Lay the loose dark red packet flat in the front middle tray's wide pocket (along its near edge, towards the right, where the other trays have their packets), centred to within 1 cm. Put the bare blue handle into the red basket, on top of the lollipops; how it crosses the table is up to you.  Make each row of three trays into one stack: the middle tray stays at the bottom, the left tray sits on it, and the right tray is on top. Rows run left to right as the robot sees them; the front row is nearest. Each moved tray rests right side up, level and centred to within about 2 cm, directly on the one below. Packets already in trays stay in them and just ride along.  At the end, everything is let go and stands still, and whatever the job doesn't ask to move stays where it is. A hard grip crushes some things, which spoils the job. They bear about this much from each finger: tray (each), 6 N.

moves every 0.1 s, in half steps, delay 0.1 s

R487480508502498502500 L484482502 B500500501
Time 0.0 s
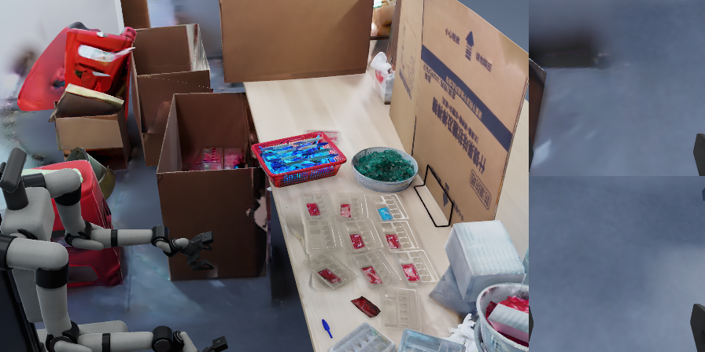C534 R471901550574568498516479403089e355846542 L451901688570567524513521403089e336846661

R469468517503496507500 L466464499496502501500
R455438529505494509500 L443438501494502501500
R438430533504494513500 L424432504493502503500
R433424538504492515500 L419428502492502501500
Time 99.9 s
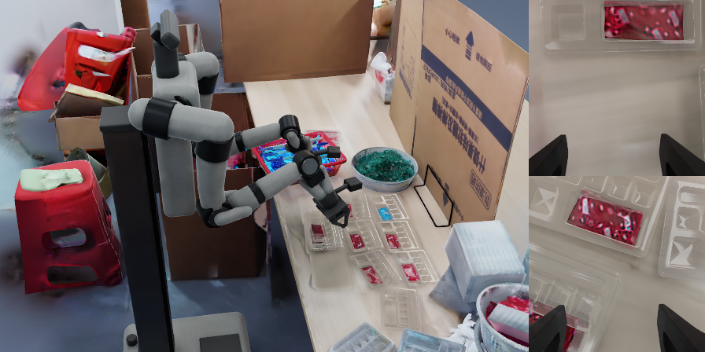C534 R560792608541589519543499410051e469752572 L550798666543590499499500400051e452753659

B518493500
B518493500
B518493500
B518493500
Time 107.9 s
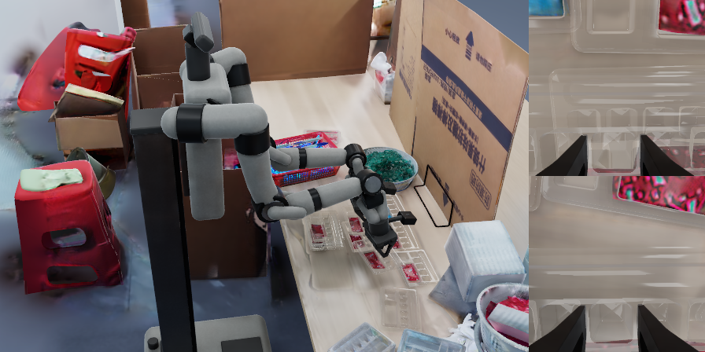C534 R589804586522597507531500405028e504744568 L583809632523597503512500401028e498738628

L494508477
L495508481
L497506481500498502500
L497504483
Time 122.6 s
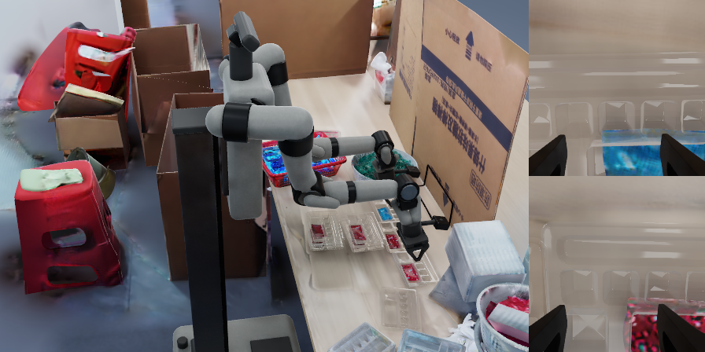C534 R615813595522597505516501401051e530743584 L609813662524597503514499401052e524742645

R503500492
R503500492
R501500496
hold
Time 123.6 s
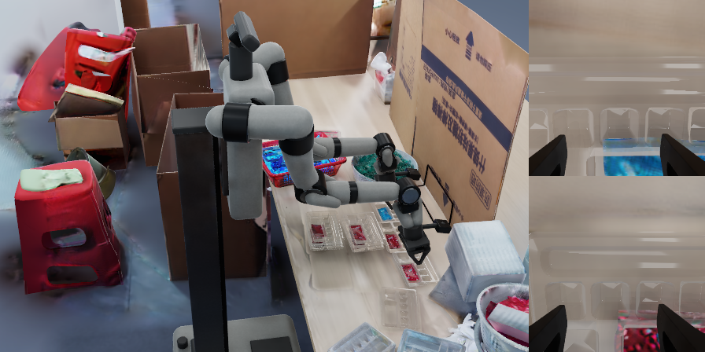C534 R617817593522597503514500401051e532741585 L610817662523597503515499401052e526739644

R506510503 L508510499
R504510501 L506508499
R504506501 L506504499
R502502502 L504502501
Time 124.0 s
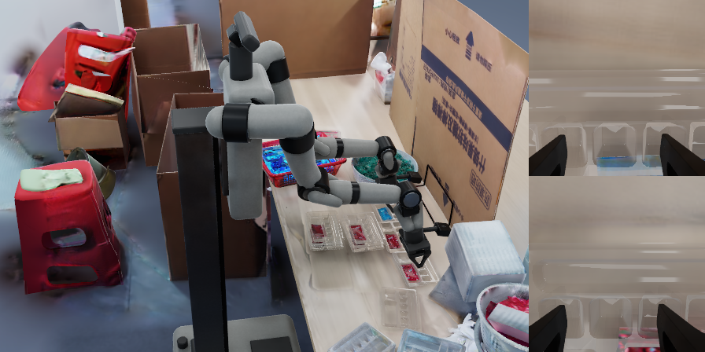C534 R618819593522597503514500401051e534740585 L610819662523597503515499401052e528738644

R502498502500500500483 L502500500500500498483
R500498500500500500483 L502498500500500498483
R500498500500500500491 L500500500500500500490
hold
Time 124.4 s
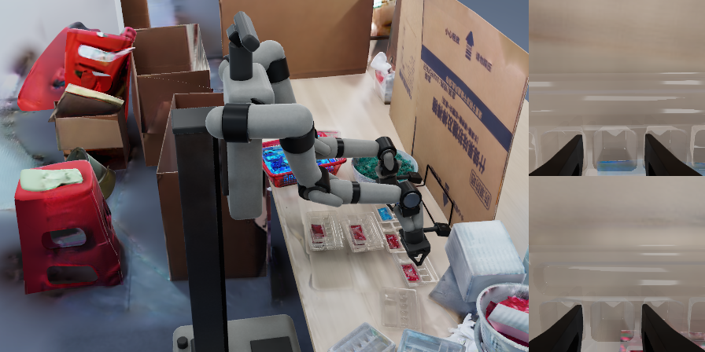C534 R618819594523597503514500401033e534740585 L611819662523597503515500401034e529737644

hold
hold
R500500500500500500493 L500498498500500500493
R500500500500500500493 L500498500500500500493
R500498500500500500495 L500500500500500500495
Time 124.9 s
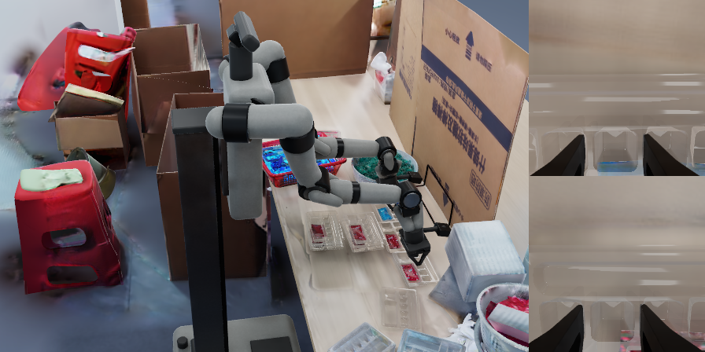C534 R618819594523597503514500401028e534740585 L611819662523597503515500401029e529737644

hold
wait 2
R498486498 L498480500
R494472497 L498460500
R486466498 L503442494
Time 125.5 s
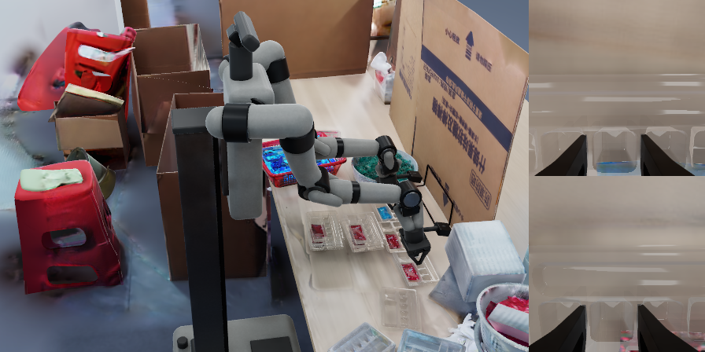C534 R618816594523597503514499401028e533741585 L611815661523597503515500401029e528738644

R474474496 L500442490
R467490489 L496470463
R471492490 L493496438
R479488493 L491506430498502502500
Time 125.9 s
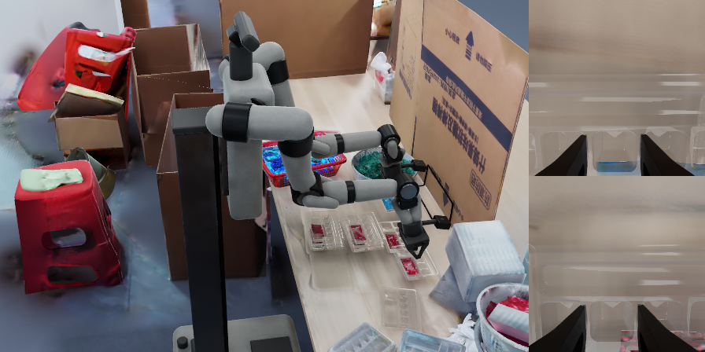C534 R615811592524597502514498401028e529744584 L611807657523597505516501401029e527739641

R484484496 L498504421
R483484493 L499504429500502500500
R483484491 L500508423
R487484490 L498510425
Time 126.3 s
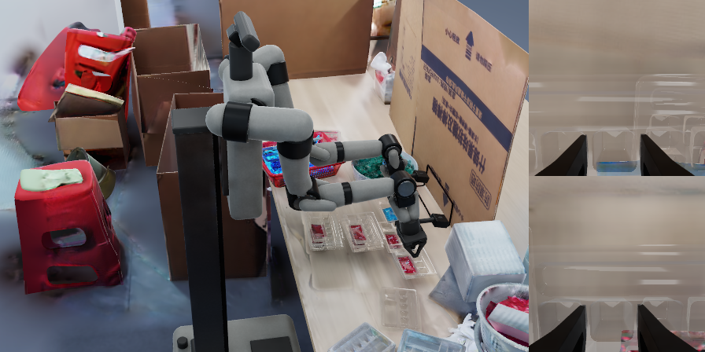C534 R613807590524597502514499401028e527746581 L612808643524597504514500401028e526739633

R489486490 L497508439498504500500
R491488491 L498506447
R491488495 L498506459
R492490497 L497504467
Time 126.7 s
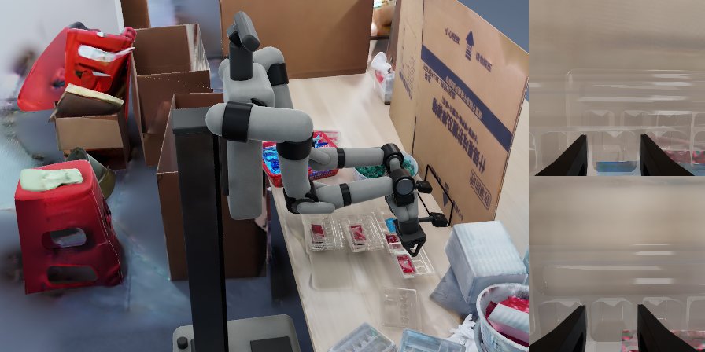C534 R611805588523597502514499401028e525747580 L611810633524597503512500401028e526737628

R492490497 L498502471
R492490497 L499502478
R492490499 L499502478
R492492501 L497504481
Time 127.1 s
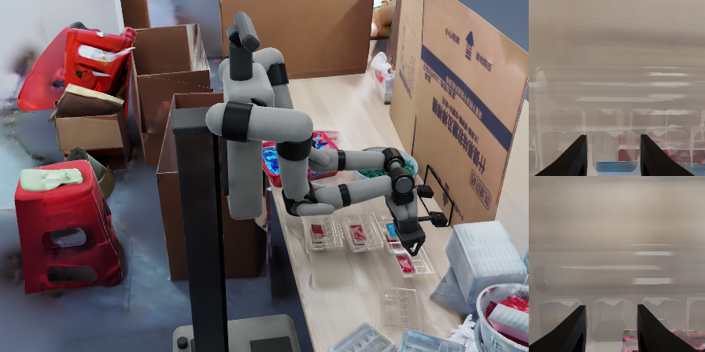C534 R611803587524597501514498401028e525748578 L612810629524597503512500401028e526737625

R492492501 L497504481
R490494498 L497504481
R489496494 L498502486
R494498489 L497500491
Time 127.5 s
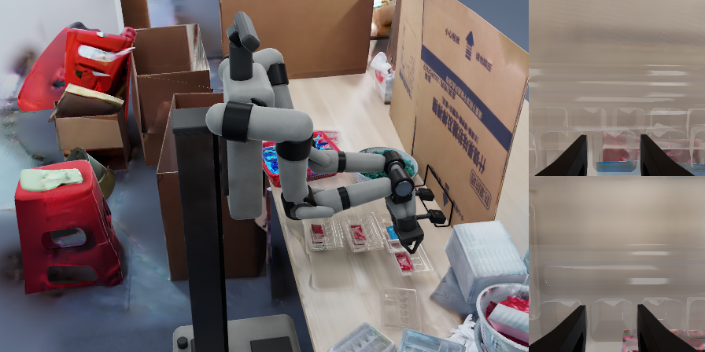C534 R609803588524597504515501401028e524748575 L612811626524597503512500401028e526736624

R499496492
hold
R496500501
R496500499
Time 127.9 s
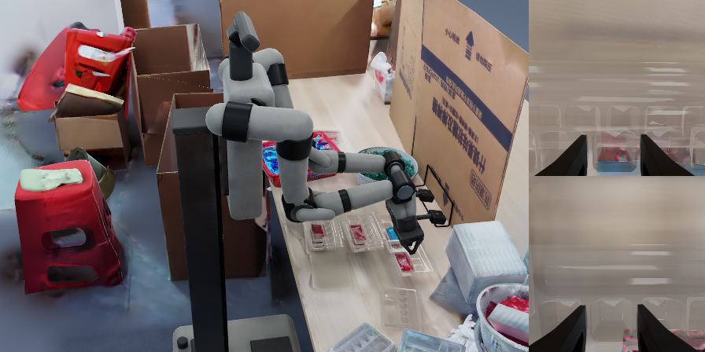C534 R609802587524597503514500401028e524748573 L611811626524597503512500401028e526736624

hold
hold
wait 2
L509508497
L517516493
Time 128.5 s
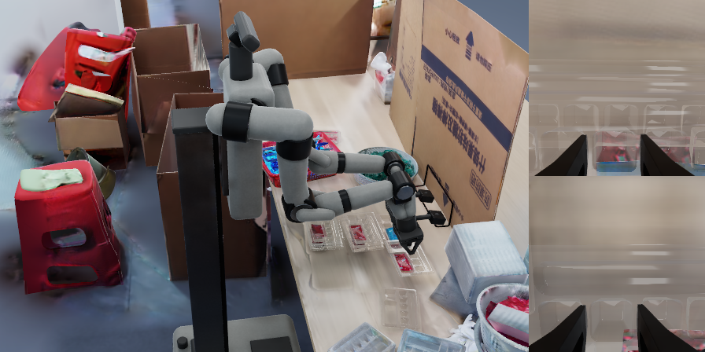C534 R609802587523597503514500401028e524748573 L611812625524597503512500401028e527735624

L513514494
L514496498
L506498499500498500512
L500502500500498502512
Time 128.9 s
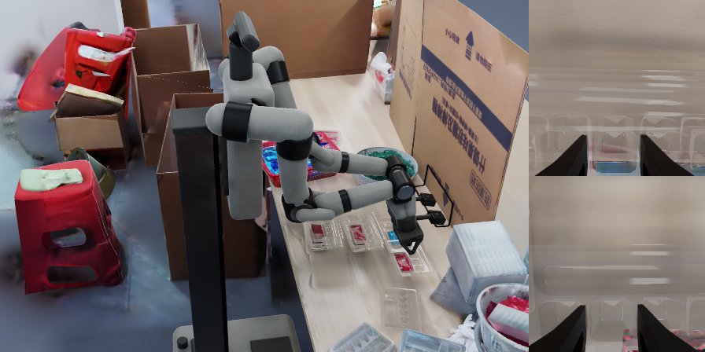C534 R609802587523597503514500401028e524748573 L612815624523597503513500401031e529733624

L504496499500500500509
L508490499
L506494499
L504496501
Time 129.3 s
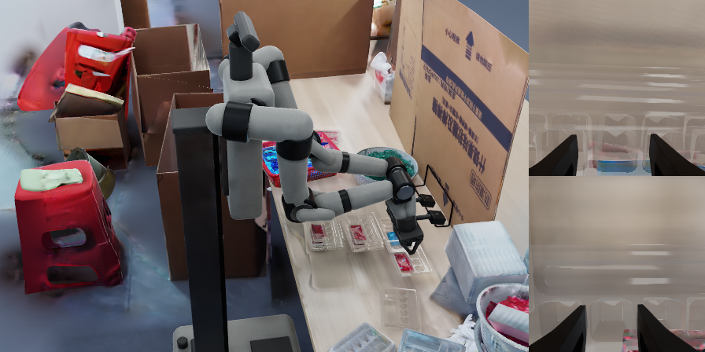C534 R609802587523597503514500401028e524748573 L612815624522597503513500401040e530733624

L504494499
L498478500
L490458498
L479450517499500496513
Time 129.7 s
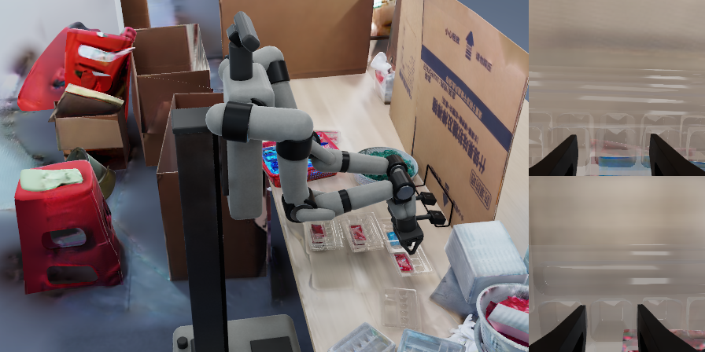C534 R609802587523597503514500401028e524748573 L614808625524597504512501401040e528735624

L460462534499500496513
L461490532500500500508
R500500516 L457506540500500500500
R501498533 L460496548499502496500
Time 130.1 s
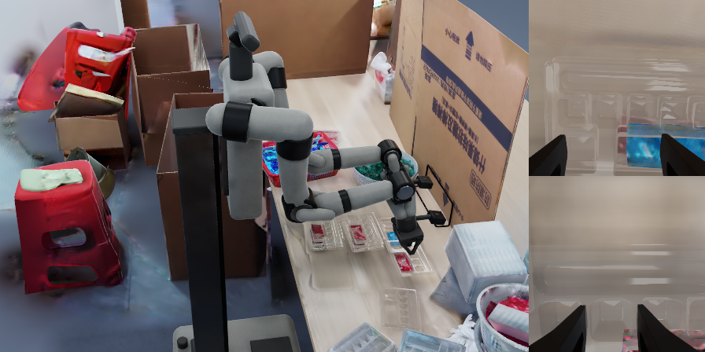C534 R609802586523597502514499401028e524748574 L609802630528596503512500401051e519741625

R503498545 L460488563501502494500
R506496566502502498500 L456494560499504494500
R506498578 L457492558499504494500
R509494588 L456492560501502494500
